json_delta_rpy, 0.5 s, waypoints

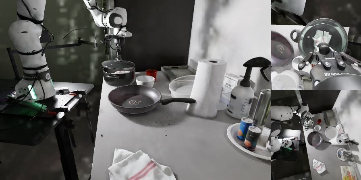R 317 462 182, -8 -5 -100, -32 95 -2, 46. Camera 671 -777 503, -17 90 -41, 98 18 -1

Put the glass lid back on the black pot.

{"arm": {"position": {"x": 4.9, "y": 4.2, "z": -23.1}, "rotation": {"roll": 0.6, "pitch": 0.0, "yaw": -0.2}, "grip": 0.06}}
